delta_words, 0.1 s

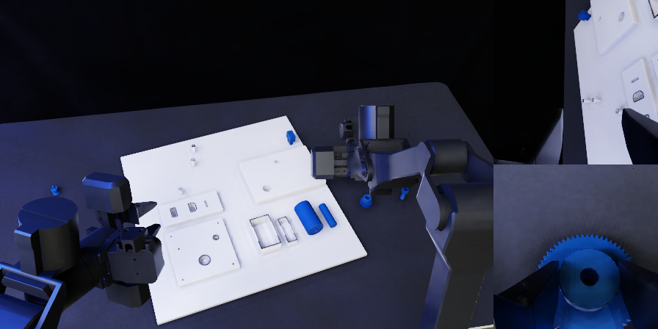R 210 705 617, -2 71 71, 100 0 3, 30. L -143 549 371, 46 39 80, 7 88 -47, 33. Camera 734, -1 76 65, 100 1 0

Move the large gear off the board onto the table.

R down 5 close 5 L right 0 tipaway 0 open 1
